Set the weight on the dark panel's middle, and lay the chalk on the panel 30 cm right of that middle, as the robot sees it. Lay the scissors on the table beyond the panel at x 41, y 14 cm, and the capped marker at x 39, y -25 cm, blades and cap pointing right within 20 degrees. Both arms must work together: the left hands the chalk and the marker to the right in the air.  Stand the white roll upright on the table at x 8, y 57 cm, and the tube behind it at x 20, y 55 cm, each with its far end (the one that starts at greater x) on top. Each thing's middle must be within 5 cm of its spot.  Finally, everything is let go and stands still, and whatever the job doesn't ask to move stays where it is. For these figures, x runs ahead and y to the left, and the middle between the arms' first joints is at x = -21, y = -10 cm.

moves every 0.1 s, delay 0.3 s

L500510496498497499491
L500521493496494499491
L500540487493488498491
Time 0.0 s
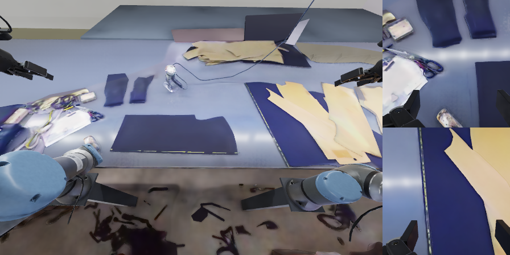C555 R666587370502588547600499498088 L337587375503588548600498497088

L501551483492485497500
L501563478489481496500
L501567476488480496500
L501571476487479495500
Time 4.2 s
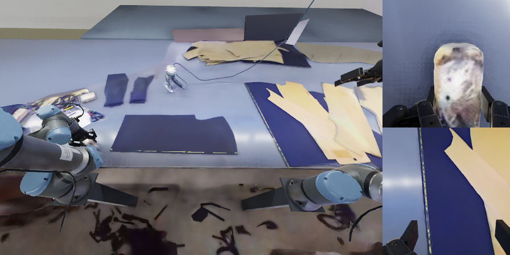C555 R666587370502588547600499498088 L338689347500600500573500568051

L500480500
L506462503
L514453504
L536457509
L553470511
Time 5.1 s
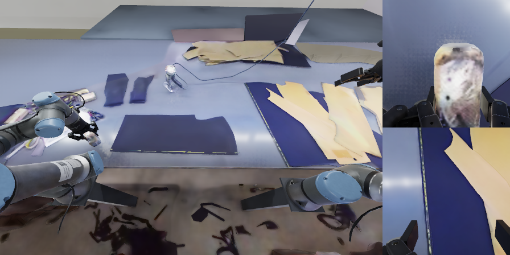C555 R666587370502588547600499498088 L353671350500600500573500568051

L571498515
L570499515
L570499515
L571499515
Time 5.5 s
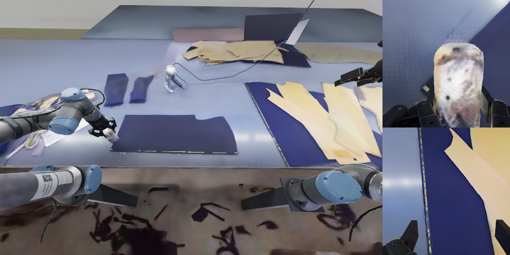C555 R666587370502588547600499498088 L379670355500600500573500568051

L571499515
L571499515
L571499515
L571498515
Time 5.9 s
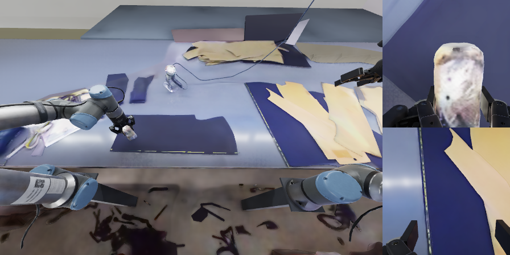C555 R666587370502588547600499498088 L402670360500600500573500568051

L569499514
L568499513
L564499512
L561499512
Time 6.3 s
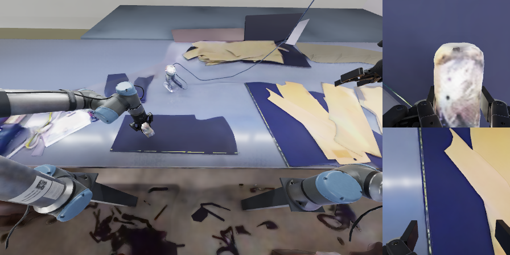C555 R666587370502588547600499498088 L428670365500600500573500568051

L554504511
L550508510
L538517508
L530524506
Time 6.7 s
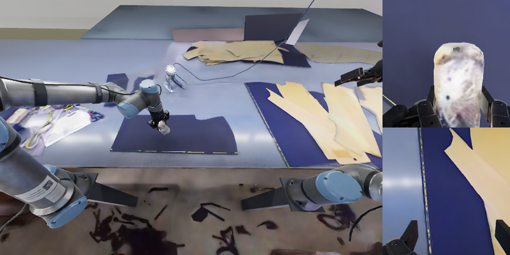C555 R666587370502588547600499498088 L455670370500600500573500568051

L517529504
L511528502
L504524501
L502522499
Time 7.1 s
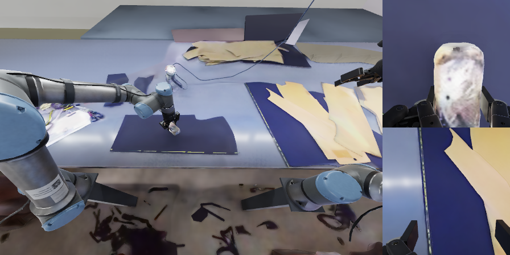C555 R666587370502588547600499498088 L467675373500600500573500568051

L501516500
L500512500
L500506500
L500502499
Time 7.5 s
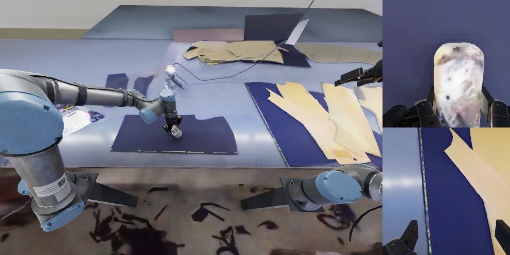C555 R666587370502588547600499498088 L470686374500600500573500568051

hold
hold
L500500500499500500525
L500500500499500500525
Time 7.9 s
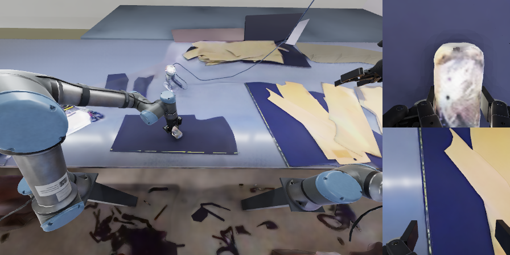C555 R666587370502588547600499498088 L470688374500600500573500568051

L500489500500500500525
L500479500500500500521
L498459501500500500507
L498448502
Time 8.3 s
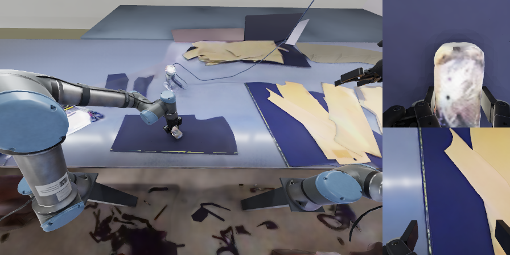C555 R666587370502588547600499498088 L470688373500600499573500568062

L480443507501499500474
L464447511501498500474
L443466516500497500474
L436484518500496499490
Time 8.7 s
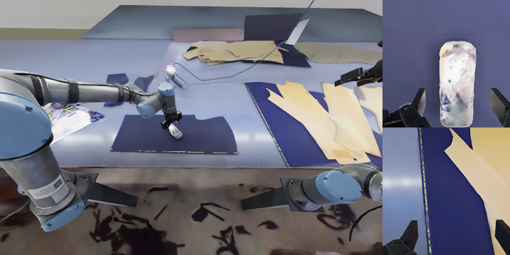C555 R666587370502588547600499498088 L469674374500600499573501568076

L430499519500496499500
L430500520500496500500
L430501520500496500500
L430501520500495500500
